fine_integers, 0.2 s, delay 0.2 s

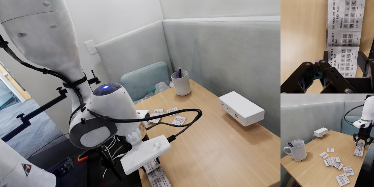R 347 -26 27, -1 1 -100, -100 -1 1, 54. Camera 379 -370 503, 11 87 -49, 87 -32 -37
34701,-2635,2719,22278,-22147,-138,5379

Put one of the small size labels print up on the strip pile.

34597,-2605,2783,22277,-22147,-142,7739
